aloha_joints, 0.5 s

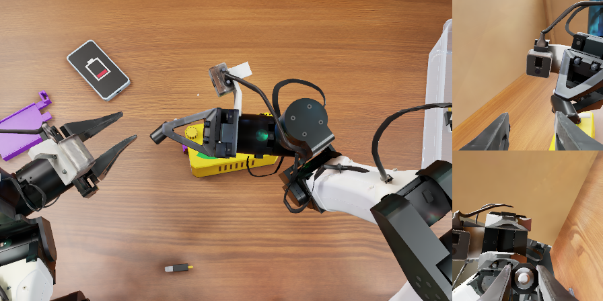R joints 35 103 41 70 -53 76, 270 100 236, 4 99 10, 34 8 -94, 17. L joints 17 53 18 34 72 15, 264 164 260, 59 -81 0, -79 -57 -24, 30. Camera 19 35 906, 31 -2 -95, -1 -100 1
[0.295, 0.921, 0.320, 0.595, 1.253, 0.254, 0.32, 0.602, 1.792, 0.716, 1.224, -0.924, 1.327, 0.18]

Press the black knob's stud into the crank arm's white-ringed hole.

[0.294, 0.922, 0.320, 0.591, 1.252, 0.254, 0.32, 0.636, 1.829, 0.791, 1.266, -0.797, 1.516, 0.00]
